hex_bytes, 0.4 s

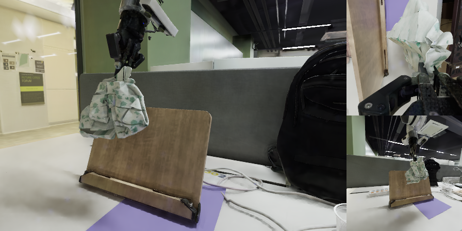R -139 -33 545, -17 94 -29, -47 -34 -82, 10. Camera 315, 0 13 99, 100 -2 0

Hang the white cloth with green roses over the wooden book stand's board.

8074E871E87A80F7E6FFF
